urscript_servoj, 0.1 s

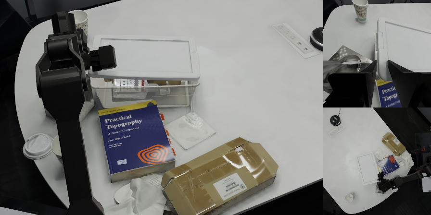R joints 24 137 101 -16 15 2, 556 200 176, 65 0 -76, 23 -96 19, 22. Camera -247 -179 922, 67 14 -73, 20 -98 0
servoj([0.4236, 2.3933, 1.7619, -0.2844, 0.2693, 0.0303])
rq_move(191)

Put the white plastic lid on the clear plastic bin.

servoj([0.4199, 2.4038, 1.7447, -0.2518, 0.2533, 0.0254])
rq_move(224)
